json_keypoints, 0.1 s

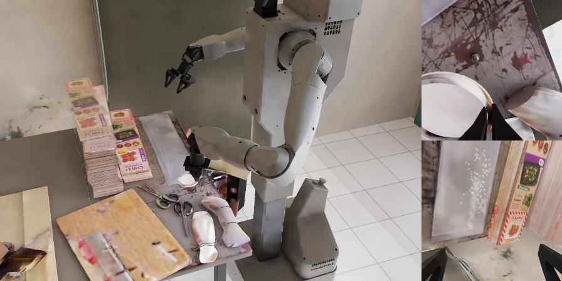R 343 -509 204, 61 19 -77, 73 23 64, 89. L 408 99 94, 1 0 -100, -87 49 -1, 5. Base. Head 3 57. Camera 853 1542 1321, -27 -78 -56, -94 33 0
{"right": {"points": [269.4, -532.5, 296.1, 302.7, -521.9, 168.9, 382.8, -496.5, 239.2]}, "left": {"points": [407.0, 99.6, 213.6, 397.1, 105.6, 93.5, 419.0, 93.2, 93.7]}, "base": [0.0, 0.0, 0.000], "head": [0.047, 0.992]}

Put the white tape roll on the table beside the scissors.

{"right": {"points": [269.2, -532.4, 295.9, 302.5, -521.9, 168.7, 382.7, -496.6, 238.9]}, "left": {"points": [385.4, 94.4, 195.0, 377.5, 100.3, 74.9, 394.7, 89.9, 75.0]}}
